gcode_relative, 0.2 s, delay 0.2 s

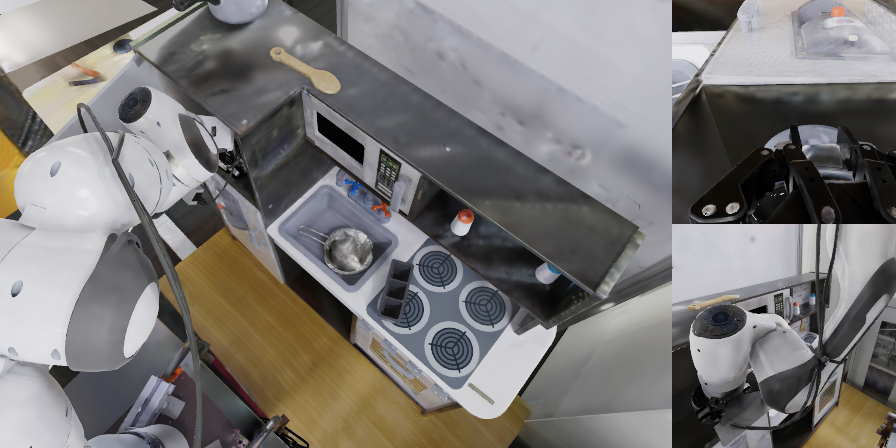R 553 307 108, 37 -2 -93, 6 100 0, 38. Camera 272 -244 952, 34 29 -89, 65 -76 0

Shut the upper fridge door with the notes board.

G91 G1 X-26.4 Y-2.3 Z8.5 A0.1 B-2.2 C-0.9 S55.5
